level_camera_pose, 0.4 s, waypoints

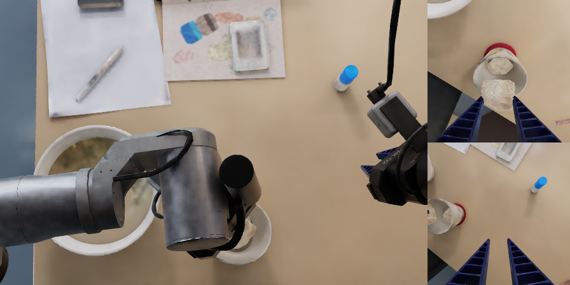R 226 819 111, -33 91 24, 78 13 61, 29. L 25 886 19, 14 98 -10, 62 -1 78, 45. Camera 1031, 0 99 17, 100 0 0
R557705278467591524578513561029 L506721255514598490562499578045

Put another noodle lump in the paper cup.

R556705278467592523578512561030 L509730255514598489561500579034
